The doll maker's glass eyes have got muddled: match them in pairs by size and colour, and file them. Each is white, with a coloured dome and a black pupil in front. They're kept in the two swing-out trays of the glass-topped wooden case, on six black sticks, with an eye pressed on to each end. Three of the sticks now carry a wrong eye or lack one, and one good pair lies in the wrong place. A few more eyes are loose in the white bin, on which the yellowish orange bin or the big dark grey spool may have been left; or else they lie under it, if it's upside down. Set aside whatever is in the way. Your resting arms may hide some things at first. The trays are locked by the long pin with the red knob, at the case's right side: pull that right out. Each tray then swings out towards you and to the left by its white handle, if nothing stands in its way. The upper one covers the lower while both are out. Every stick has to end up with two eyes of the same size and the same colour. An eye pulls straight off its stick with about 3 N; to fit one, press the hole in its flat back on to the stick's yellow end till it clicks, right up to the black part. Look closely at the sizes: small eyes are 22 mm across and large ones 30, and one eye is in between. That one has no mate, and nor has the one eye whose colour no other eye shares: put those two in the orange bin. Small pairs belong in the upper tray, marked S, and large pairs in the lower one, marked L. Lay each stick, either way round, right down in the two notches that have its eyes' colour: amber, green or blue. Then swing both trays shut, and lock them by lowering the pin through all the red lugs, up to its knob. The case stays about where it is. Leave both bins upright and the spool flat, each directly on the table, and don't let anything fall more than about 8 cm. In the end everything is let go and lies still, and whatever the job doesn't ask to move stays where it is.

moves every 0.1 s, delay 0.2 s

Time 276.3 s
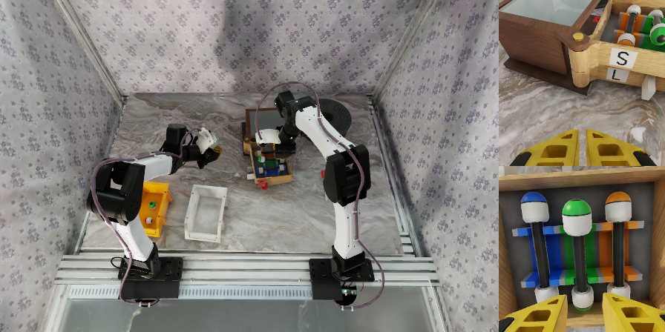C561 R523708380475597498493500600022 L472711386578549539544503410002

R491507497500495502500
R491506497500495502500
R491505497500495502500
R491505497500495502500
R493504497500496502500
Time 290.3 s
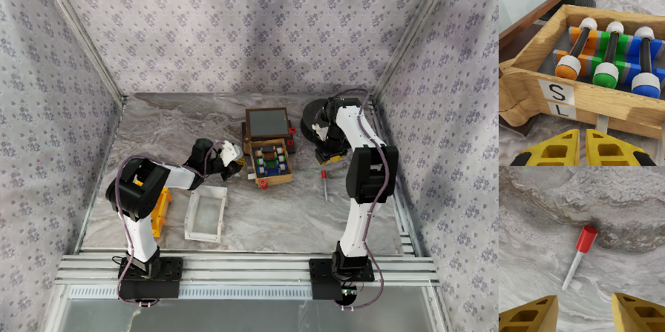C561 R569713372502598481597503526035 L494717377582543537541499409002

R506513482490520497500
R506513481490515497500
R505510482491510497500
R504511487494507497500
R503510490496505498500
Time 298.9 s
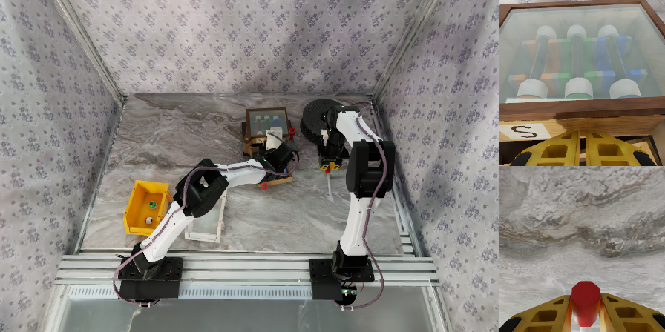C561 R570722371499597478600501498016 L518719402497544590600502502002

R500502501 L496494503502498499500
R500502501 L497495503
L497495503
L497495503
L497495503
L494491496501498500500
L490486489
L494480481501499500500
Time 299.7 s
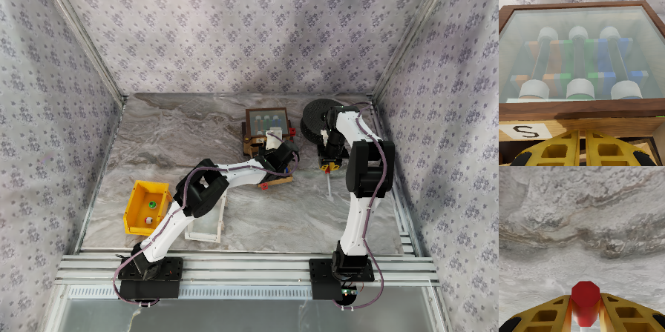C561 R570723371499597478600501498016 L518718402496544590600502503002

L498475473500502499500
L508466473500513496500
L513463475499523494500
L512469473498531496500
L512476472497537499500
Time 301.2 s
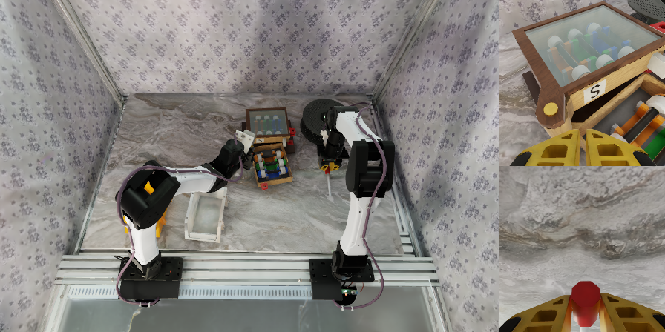C561 R570723371499597478600501498016 L497709390546546576584505446002

L502518448492545502500
L501519446491545502500
L499524443489545501500
L498531441488544501500
L499527444489544500500
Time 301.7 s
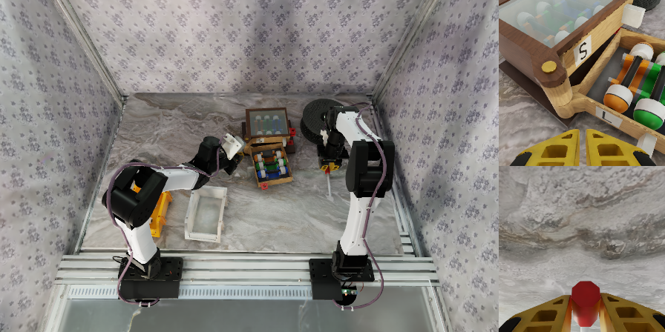C561 R570723371499597478600501498016 L489716385565552556562507422002

L500525449490543499500
L502529454490537499500
L505526461490531499500
L507522463490526498500
L509516464490522497500
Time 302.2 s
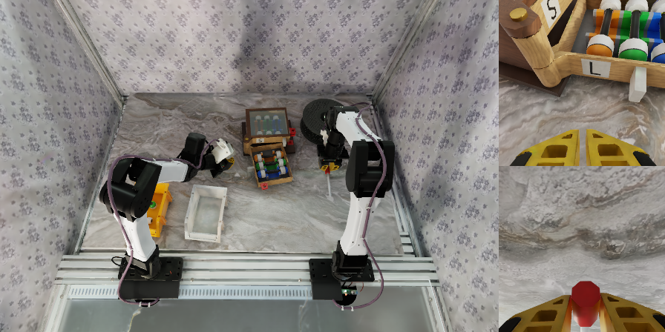C561 R570723371499597478600501498016 L482724382574557535537509408002

L515510465490519496500
L520507464489517495500
L523505466489515494500
L524505465488515494500
L525506465488514494500
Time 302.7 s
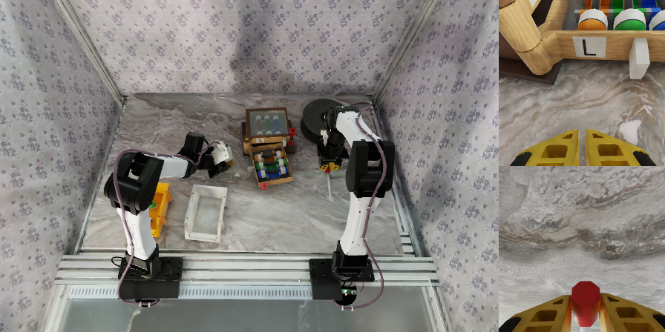C561 R570723371499597478600501498016 L481727382574559531531511405002

L528505465488514494500
L526505464488514494500
L522504466488513494500
L519503467488512494500
L517503467488512494500
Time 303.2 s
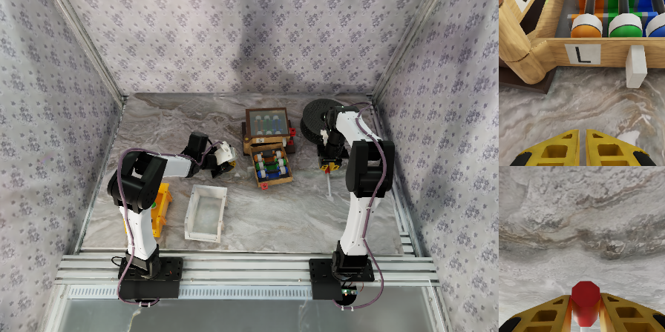C561 R570723371499597478600501498016 L484727382575559529528510405002

L517503467488512494500
L517504466488512494500
L516503468489511494500
L512502472490510495500
L507501479492507495500
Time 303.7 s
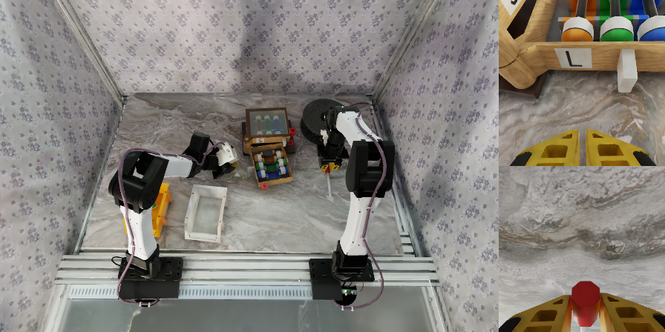C561 R570723371499597478600501498016 L487728379577560524525507403002

L504500484494505496500
L503499489496504497500
L502500492497503498500
L500500495
L500500498
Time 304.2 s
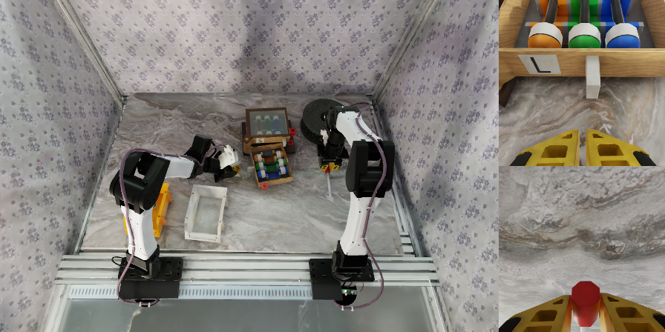C561 R570723371499597478600501498016 L489728374580558516519500402002

hold
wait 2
L505501502
L511501504502499500500
L516501507503499500500
L520498512504498500500
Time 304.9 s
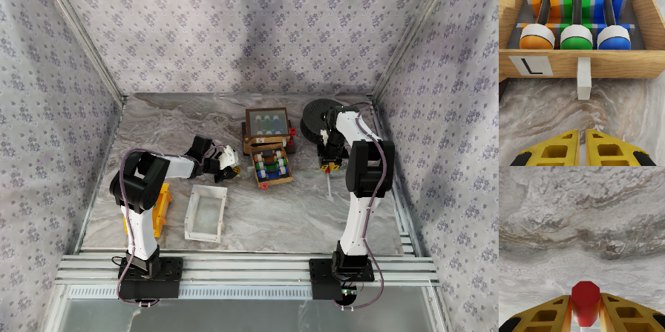C561 R570723371499597478600501498016 L490728373580558513518498402002

L517492517507491500500
L514486520509484500500
L514485520509478500500
L514486519508474499500
L514482522508474498500
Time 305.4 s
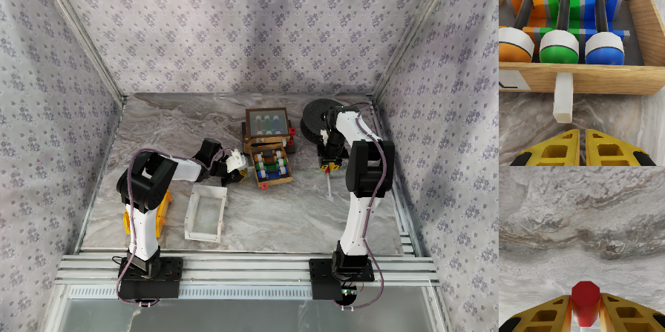C561 R570723371499597478600501498016 L496732370578560516523495403002

L513478525509476497500
L509482525508476498500
L507486524508476499500
L510482529509475498500
L513478534510474497500
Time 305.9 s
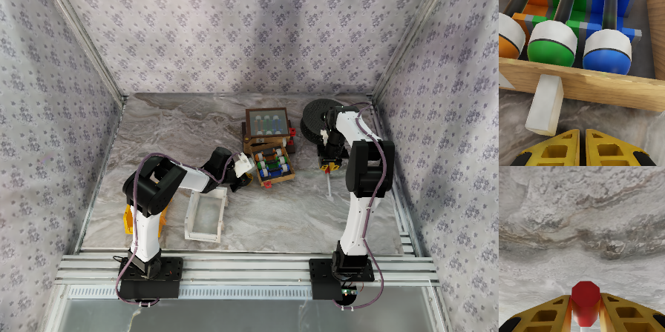C561 R570723371499597478600501498016 L501734370572563531543495410002

L513479534510474497500
L514479533510474497500
L511484531508474499500
L507490528506473501500
L506490528506473501500
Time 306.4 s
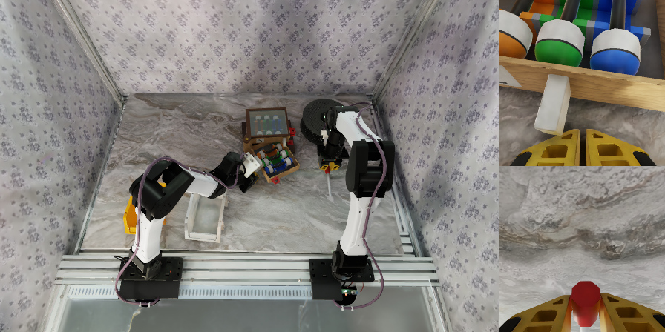C561 R570723371499597478600501498016 L506734373562564546561498421002

L505490528506472501500
L503490528506472501500
L502490527506472501500
L501490527506472501500
L500490526506473502500
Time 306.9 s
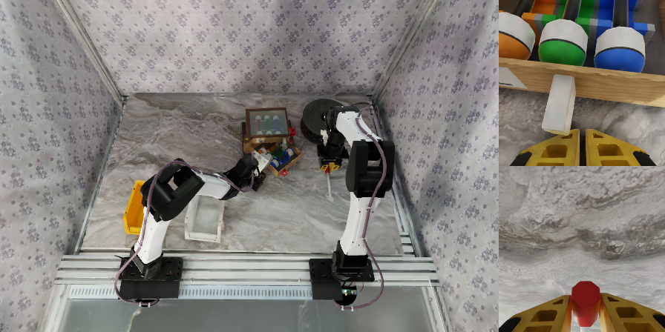C561 R570723371499597478600501498016 L512734377548565559578500437002

L499491526506473502500
L498490526506473502500
L497490525506474502500
L496490524507474502500
L494490523507475502500
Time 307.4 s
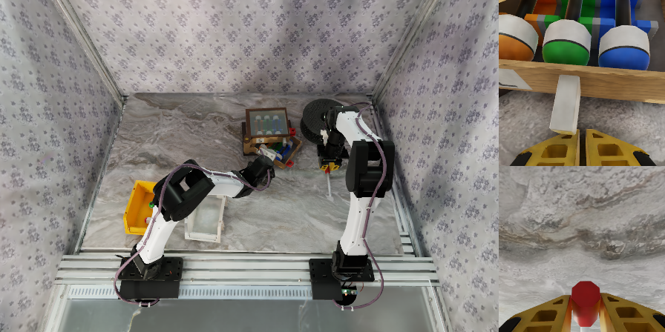C561 R570723371499597478600501498016 L516734382532566569590502456002

L494489523507476502500
L491490522506476503500
L489490521506475504500
L489490522507473504500
L489489523508471504500
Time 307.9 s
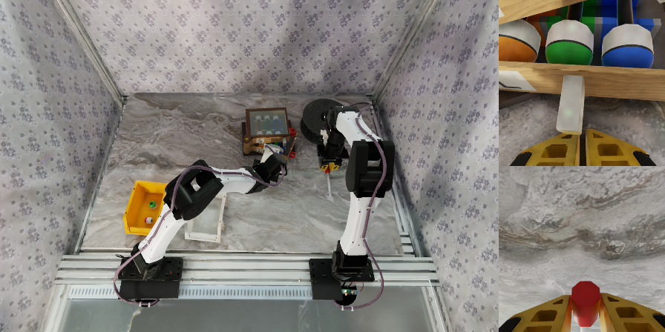C561 R570723371499597478600501498016 L518734387516566574597504475002

R495501506505495504490 L497483526510474499500
R490501512511491507490 L504477528512478495500
R487496516515489509490 L501478522511484496500
R486489517517488511490 L497480516510488497500
R485476522521488512490 L493483511509490500500
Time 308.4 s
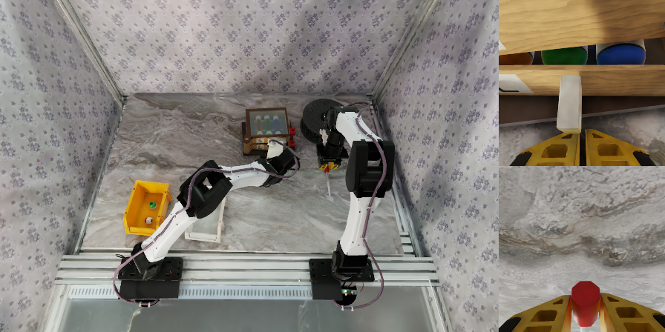C561 R569725373496598481600504502016 L522733394502564577600501496002

R484468526525487513490 L492485509508492501500
R482465526526486514490 L493485509508493501500
R481466525526485515490 L493486509508493502500
R481466525526484515490 L494486509508493502500
R481465525527484515490 L494487508507494501500
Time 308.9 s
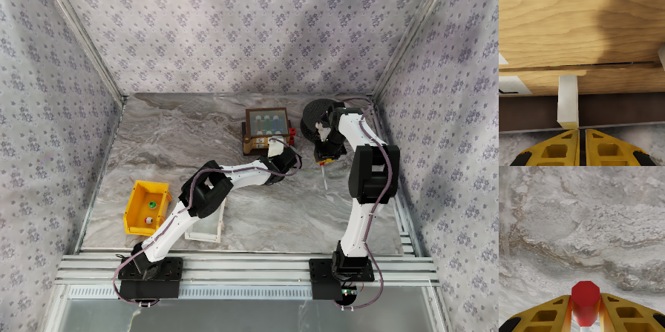C561 R564718380484599501597515519016 L521731395500562578600500500002

R481463526527484515490 L494491507506496501500
R481462526528484515490 L495494506504497501500
R480460526529485515490 L498495504503498500500
R480460525529484515490 L499496504
R480458526530484515490 L499497504
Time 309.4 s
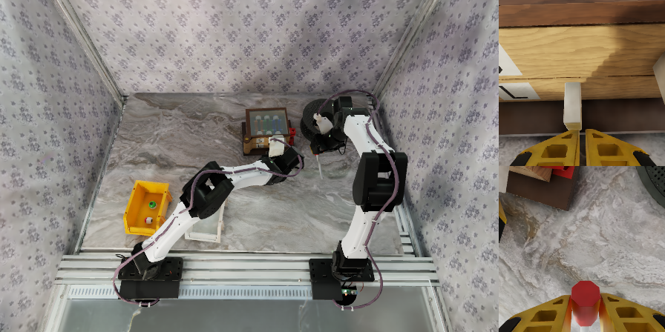C561 R558711387468593519589523538016 L521729395496558581600502503002

R480456527531484515490 L500497504
R480455525531484516490 L496493498
R480453524531484516490 L493488493501499500500
R480457524531484516490 L494483489
R480461524530483516490 L496477485
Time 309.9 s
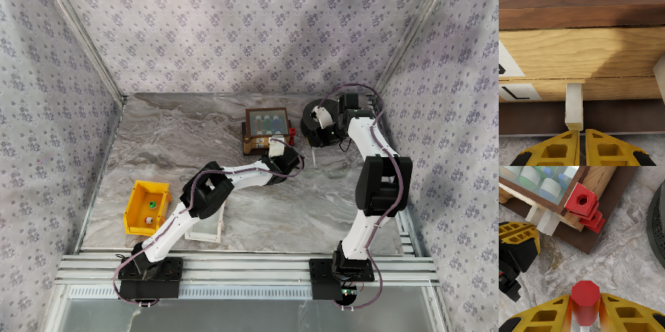C561 R553703394449579534578525557016 L521729395496558582600502504002

R480456525531483515490 L503473480
R480451528532483515490 L506471477499502497500
R480449528533483515490 L505477478498503498500
R481447529534483515490 L503485480496503500500
R486457523528487512490 L499492483495503501500
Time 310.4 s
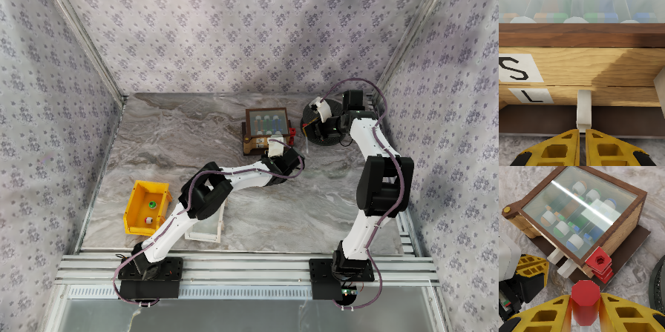C561 R547693401432560543564519575016 L521724394494554584600500507002

R487460521527487511490 L497494486495503502500
R487462519527487511490 L498494486495503501500
R490466517524488509490 L498494486496503501500
R490468516523489509490 L500494488496503501500
R490468514521490509490 L503495491497503500500
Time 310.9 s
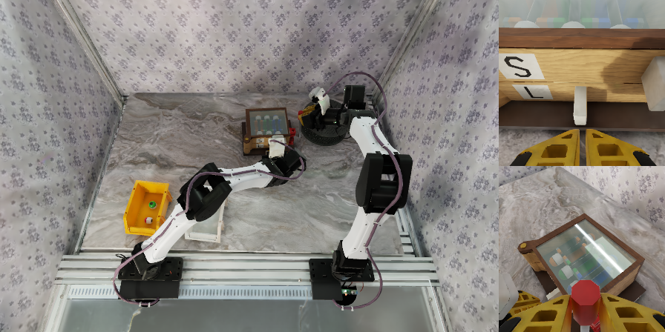C561 R542685408421541545552509585016 L520723392494555583600501507002

R492471512519492508490 L503500494497502500500
R495478507514494506490 L502504496497502500500
R496484503510496505490 L501505498
R497489500507497504490 L501503500
R497494499505497503490
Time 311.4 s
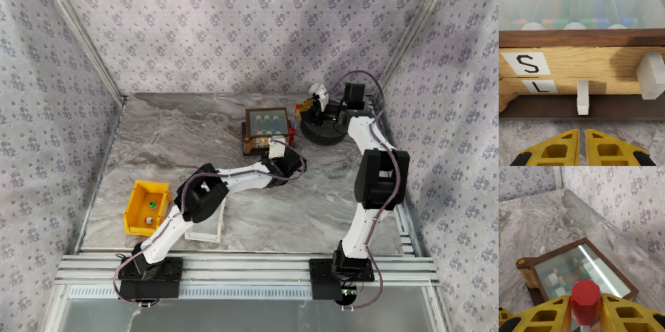C561 R540681411416531544547501589016 L520721390495557582600501505002

R497499497503497503490
R497502496502497503490
R498502496502497503490
R498500497503497503490
R498498497503498503490
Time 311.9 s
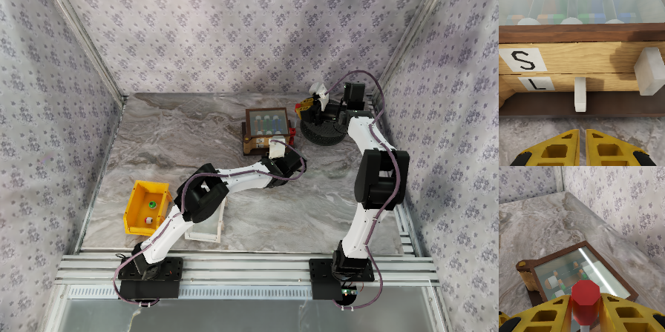C561 R540681411415531544546501589016 L520722389496558582600501504002

R498498498503498503490
R498497498504498503490
R498495499504498503490
R498495499504498502490
R499494500504498501490
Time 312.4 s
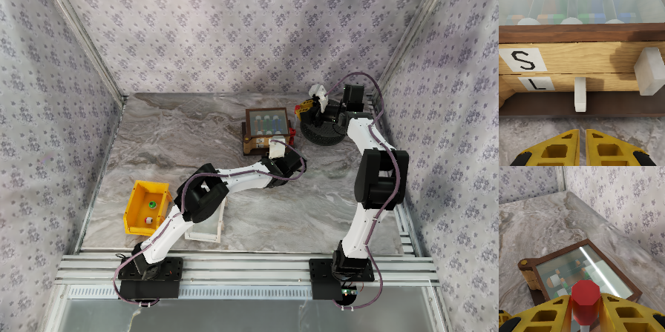C561 R539683410415530543545502589016 L520722389496558582600501504002

R500495500503499501490
R500497500
hold
hold
hold
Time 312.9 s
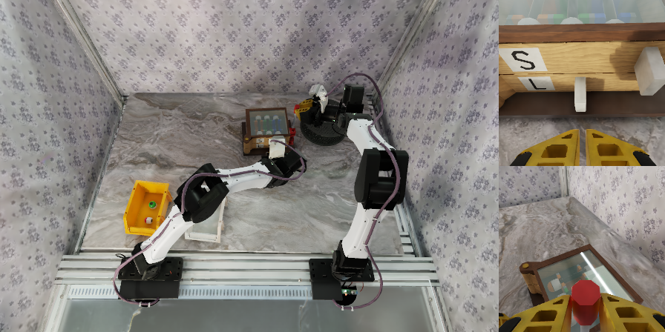C561 R539681410413527542544500590016 L520722389496558582600501504002

R501501500
R502503500499501498490
R502505500
R502507500499501497490
R502507500499501497490
R502507500499501498490
R502507500498502498490
R502507500498502498490
R502506500499502498490
R502505501
R502504501
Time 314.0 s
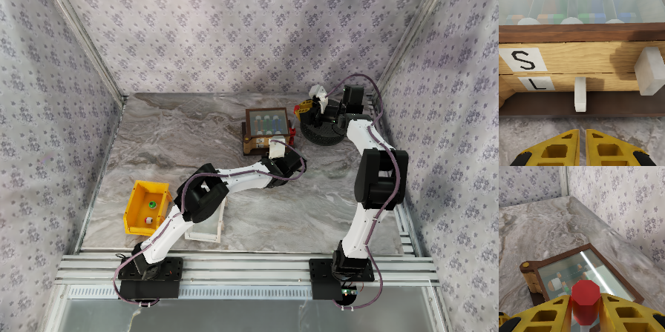C561 R539682410414527542544500590016 L520722389496558582600501504002

R502502501
hold
hold
hold
hold
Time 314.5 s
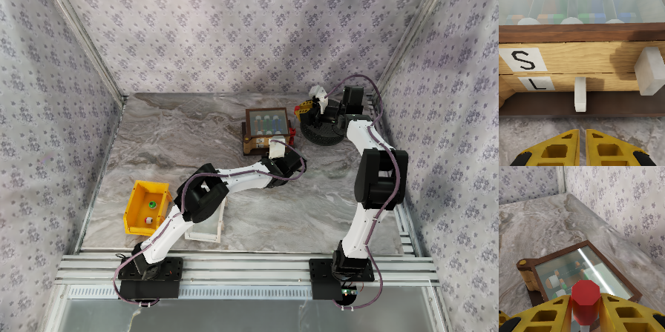C561 R539683410415529544545500589016 L520722389496558582600501504002

hold
hold
hold
hold
R499500499501499502490
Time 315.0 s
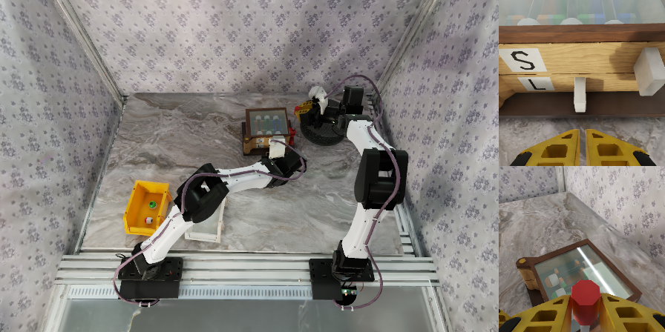C561 R540684410415529544546500589016 L521722390496557582600501504002

R499501499503499505490
R499501499504499507490
R498497501506498509490
R498494501504498508490
R497491501503497506490
R497491501503497505490
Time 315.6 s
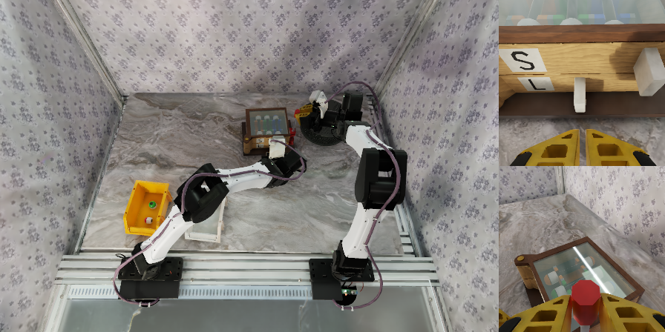C561 R540687409414525545546500589016 L521721390496557582600501504002

R496492501503497504490
R496493501503497503490
R495494500503497502490
R496498500
R498501501
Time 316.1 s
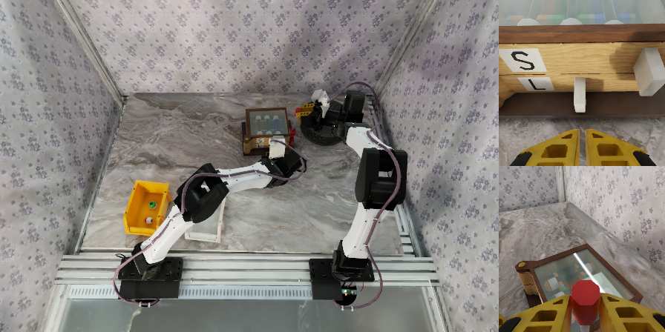C561 R540684409413521544545499589016 L521721390496557582600501504002

R499503502
R500504502
R501503502
R500502501
hold
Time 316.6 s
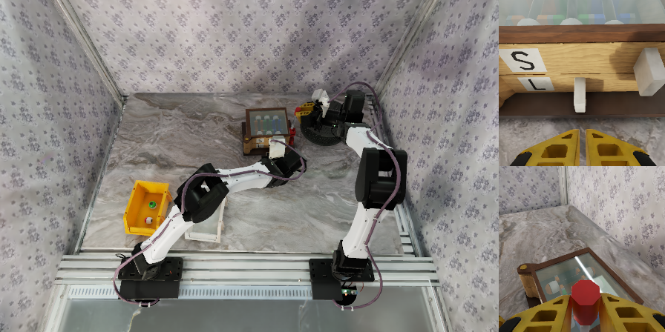C561 R540684410412520544544498590016 L521721390496557582600501504002

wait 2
R500494501
R500489501
R499481501499501501490
R499475500
R498482499
R498488498
